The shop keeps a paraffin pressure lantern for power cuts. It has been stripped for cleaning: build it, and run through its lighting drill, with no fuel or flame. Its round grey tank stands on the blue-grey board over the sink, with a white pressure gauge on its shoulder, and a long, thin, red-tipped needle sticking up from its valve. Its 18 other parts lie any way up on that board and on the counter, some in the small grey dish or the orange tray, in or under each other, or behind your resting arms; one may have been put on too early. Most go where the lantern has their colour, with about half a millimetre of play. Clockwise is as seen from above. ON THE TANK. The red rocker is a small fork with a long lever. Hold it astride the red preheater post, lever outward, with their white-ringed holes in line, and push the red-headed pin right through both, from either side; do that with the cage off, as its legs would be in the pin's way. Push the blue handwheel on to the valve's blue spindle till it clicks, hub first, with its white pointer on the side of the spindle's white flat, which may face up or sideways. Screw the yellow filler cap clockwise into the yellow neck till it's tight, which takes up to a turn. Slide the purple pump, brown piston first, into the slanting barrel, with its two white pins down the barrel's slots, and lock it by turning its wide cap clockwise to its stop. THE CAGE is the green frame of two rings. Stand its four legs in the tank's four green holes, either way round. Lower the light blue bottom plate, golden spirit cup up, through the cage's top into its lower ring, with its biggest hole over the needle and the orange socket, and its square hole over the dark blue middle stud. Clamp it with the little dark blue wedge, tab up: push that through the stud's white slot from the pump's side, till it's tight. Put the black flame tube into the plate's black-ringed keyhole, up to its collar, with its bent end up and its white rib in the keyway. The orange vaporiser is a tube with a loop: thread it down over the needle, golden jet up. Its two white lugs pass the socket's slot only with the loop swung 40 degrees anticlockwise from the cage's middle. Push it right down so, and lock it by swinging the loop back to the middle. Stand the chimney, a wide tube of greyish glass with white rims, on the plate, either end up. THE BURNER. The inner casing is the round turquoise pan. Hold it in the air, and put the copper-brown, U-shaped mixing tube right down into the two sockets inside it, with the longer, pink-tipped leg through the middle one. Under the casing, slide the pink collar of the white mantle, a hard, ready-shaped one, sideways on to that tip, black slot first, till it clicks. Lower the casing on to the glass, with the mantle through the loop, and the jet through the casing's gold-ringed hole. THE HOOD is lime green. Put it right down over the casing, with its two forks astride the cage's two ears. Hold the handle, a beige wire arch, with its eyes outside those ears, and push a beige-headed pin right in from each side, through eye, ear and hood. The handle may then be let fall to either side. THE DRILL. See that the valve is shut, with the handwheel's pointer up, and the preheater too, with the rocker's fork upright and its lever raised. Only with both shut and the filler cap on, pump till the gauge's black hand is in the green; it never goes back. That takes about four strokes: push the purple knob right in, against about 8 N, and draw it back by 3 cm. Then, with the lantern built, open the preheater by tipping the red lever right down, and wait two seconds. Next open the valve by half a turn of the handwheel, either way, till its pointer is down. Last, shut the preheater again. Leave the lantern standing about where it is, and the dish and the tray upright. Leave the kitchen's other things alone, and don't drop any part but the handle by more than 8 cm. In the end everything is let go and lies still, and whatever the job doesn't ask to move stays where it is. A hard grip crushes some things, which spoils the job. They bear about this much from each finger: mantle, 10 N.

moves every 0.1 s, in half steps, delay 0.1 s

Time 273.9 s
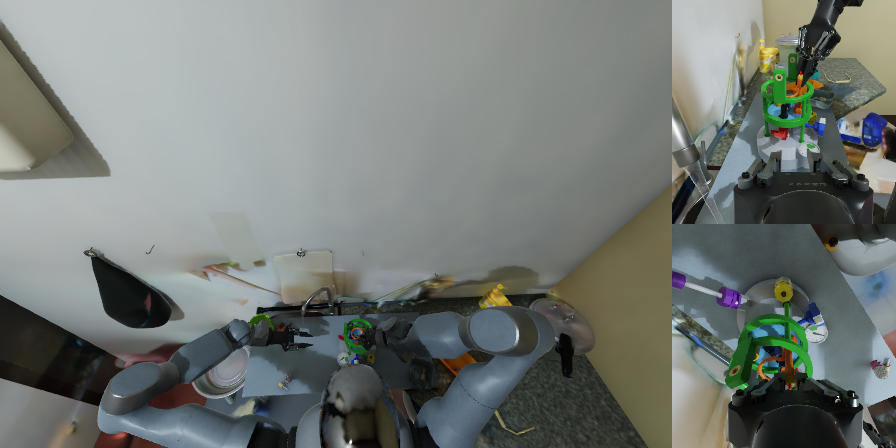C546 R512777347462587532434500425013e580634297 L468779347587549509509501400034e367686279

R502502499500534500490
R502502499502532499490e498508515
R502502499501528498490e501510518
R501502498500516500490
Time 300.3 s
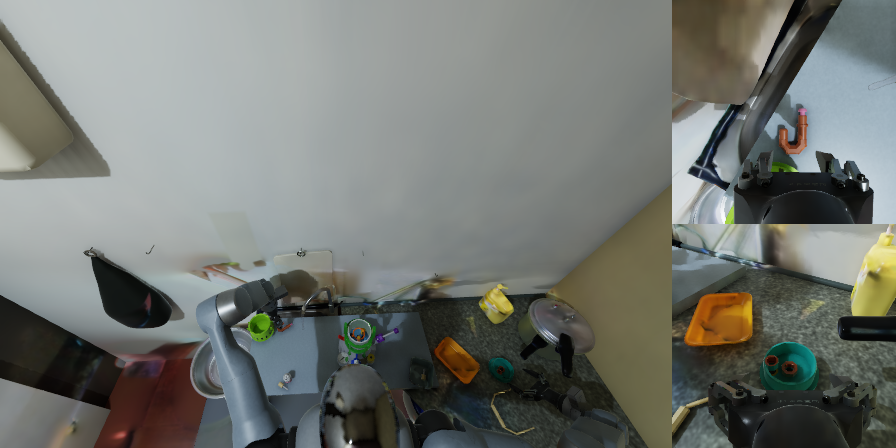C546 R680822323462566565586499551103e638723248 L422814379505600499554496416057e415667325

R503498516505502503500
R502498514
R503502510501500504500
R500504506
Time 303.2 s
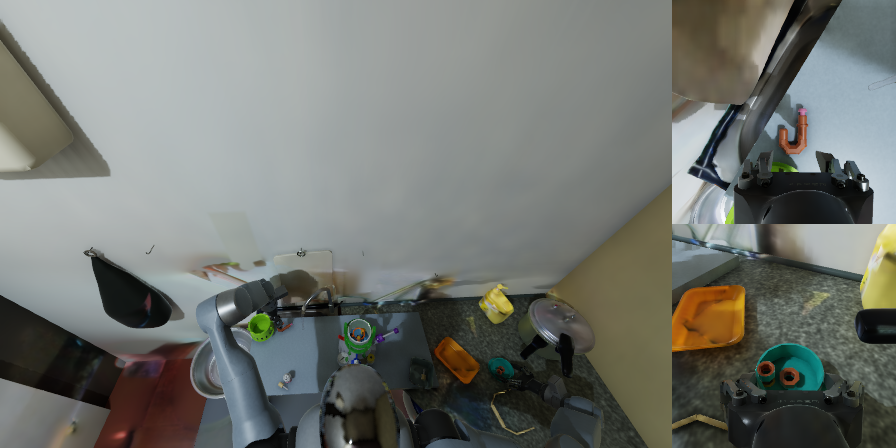C546 R676831332463567564587501549086e634735248 L422814379505600499554496416057e415667325

R501498502500500500486
R501498502500500500486
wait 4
L502520501
L505534503499500502500
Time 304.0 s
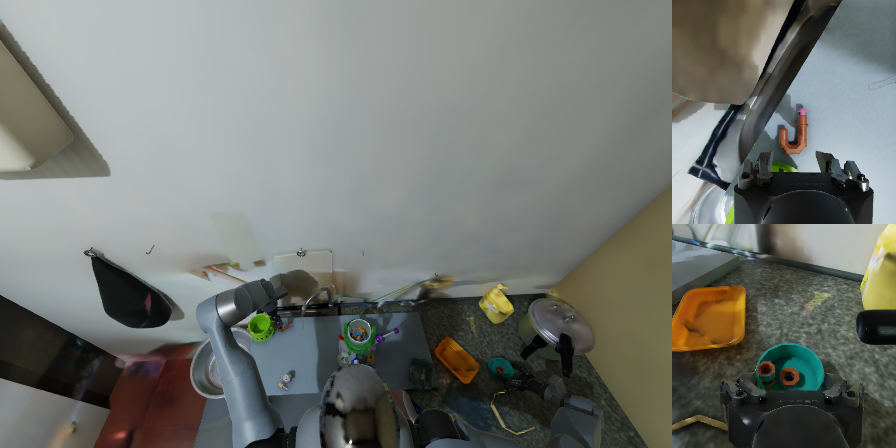C546 R675831332463567564587501549086e634735248 L422814379505600499554496416057e415667325

L506538500
L504530501
L500526500
L500524500
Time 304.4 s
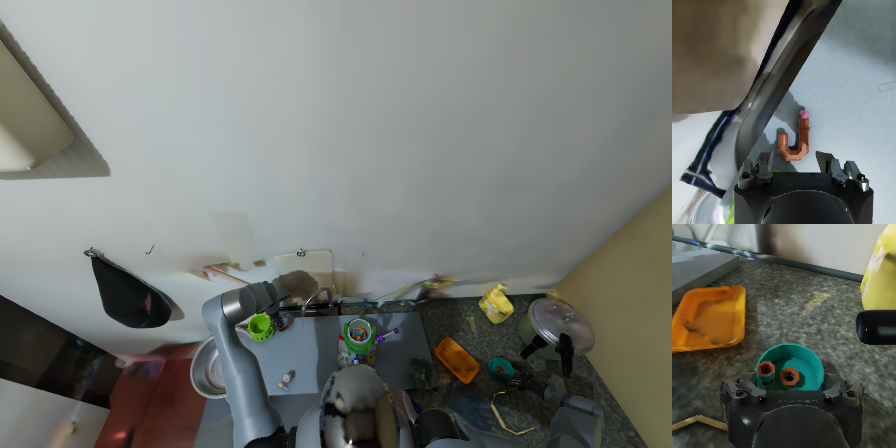C546 R675831332463567564587501549086e634735248 L422820379504600498554496416057e416671328

L501514502
L501512502
L502514501
L502516499
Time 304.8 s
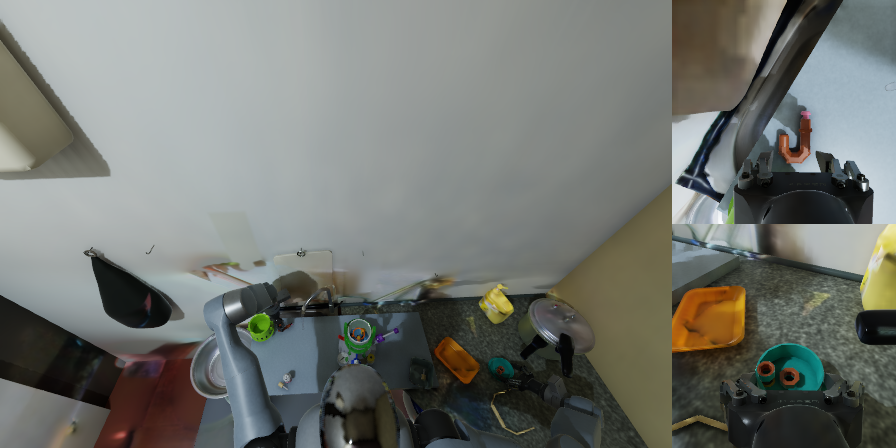C546 R675831332463567564587501549086e634735248 L422823380504600498554496416057e416673329

L502516499
L500516500
L502512499498500501472
L500506500498500501472
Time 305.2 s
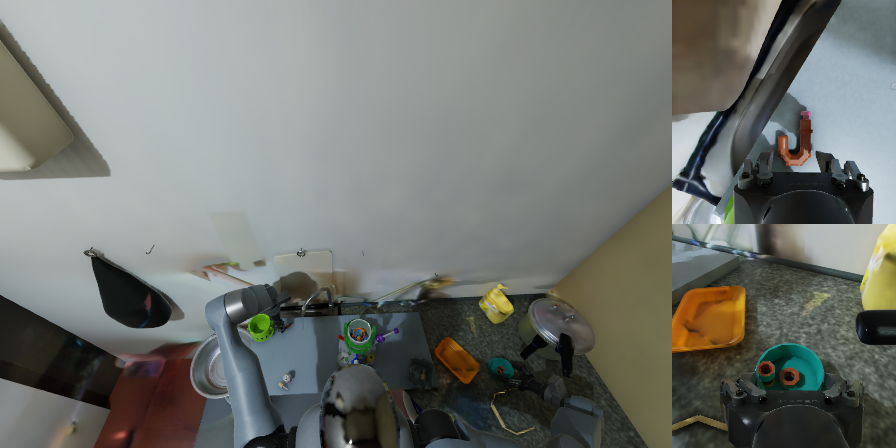C546 R675831332463567564587501549086e634735248 L422825379504600498554496416054e416675330

L501502502500500500481
L500504500500500500486
L500504500500500500486
L499504498500500500486
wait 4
R496472499499498498490 L505472503
R491444498 L512444507
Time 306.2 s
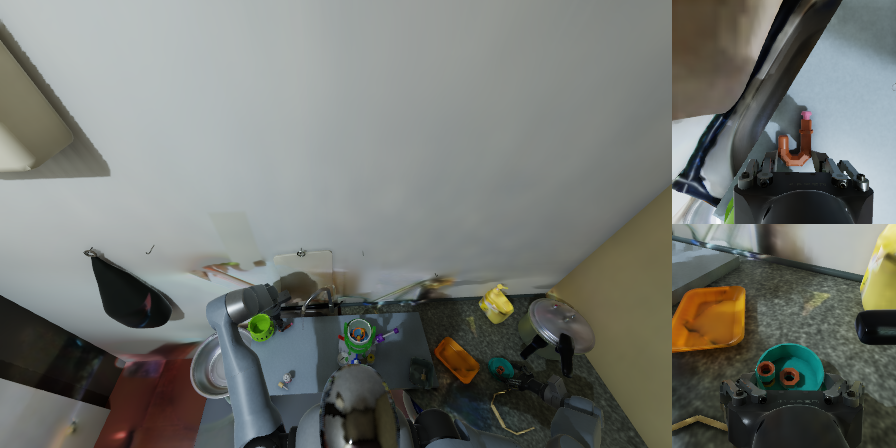C546 R676830332463567565587501549086e635734247 L423825379503600497554496416045e417674330

R461454495501484496490 L514426512504502501490
R429482488501476496490 L514426512507504502490
R425492485499476496490 L512434507505506503490
R426488489498474494490 L511430507507512504490
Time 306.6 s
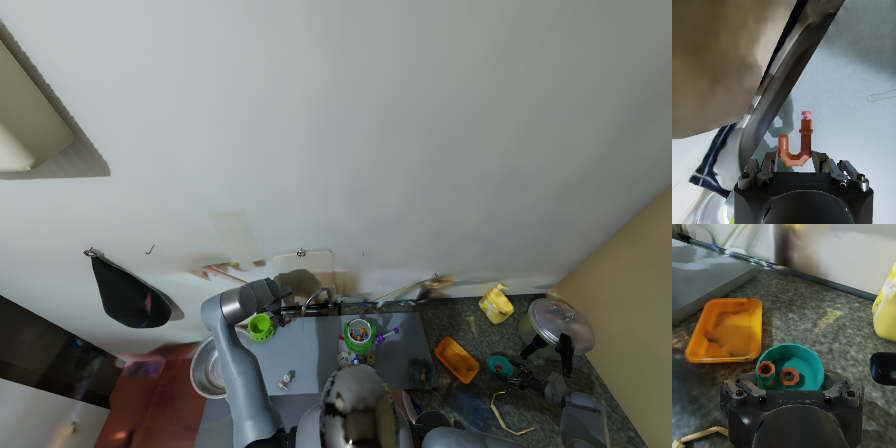C546 R668822332459568561582497557086e637723242 L425813381503600500553498415045e418666325

R427486493500474494490 L509426508512516505490
R427488493501476496490e492490467 L511422507514516506490
R450492492501484498490e492500473 L507446502509510503490
R450490494501484498490 L507446502509512503490e493464464
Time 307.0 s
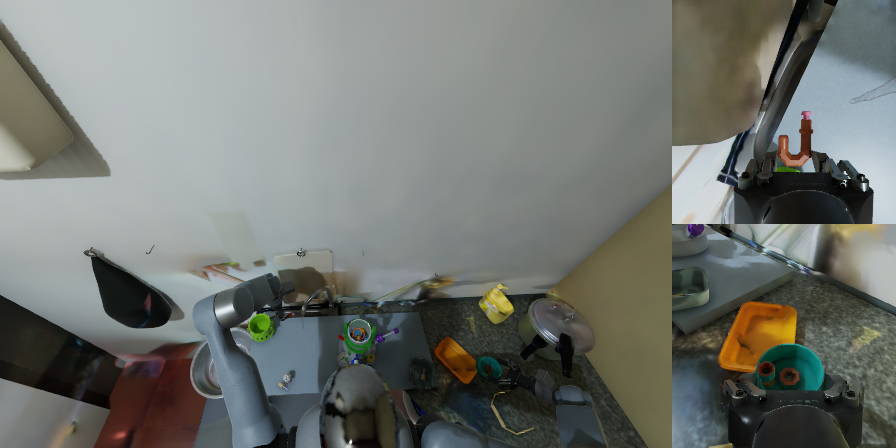C546 R655820330452570554571494570086e636718237 L427799383500600507544507411045e419655319

R439490491501480496490 L506434505512514507490e491458457
R429486492503478495490 L514420511514516506490
R450490494501484496490 L512444505509512503490
R450490494501484496490 L509446503509510503490
